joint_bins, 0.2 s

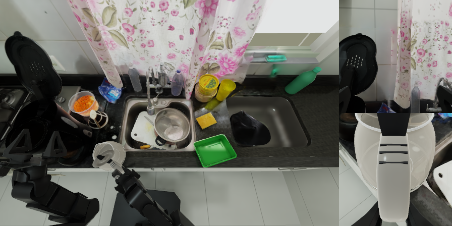R joints -7 14 45 -124 -17 0 58, 416 53 116, 53 69 -50, 79 -61 0, 26. L joints 18 0 14 141 10 -9 -50, 489 243 412, 94 2 35, 2 -100 0, 99. Torso joints 19. Base. Camera 388 -189 832, 45 4 -89, 9 -100 0

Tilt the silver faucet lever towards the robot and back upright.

128 128 128 128 128 128 128 0 128 128 128 128 128 128 128 254 128 135 124 127
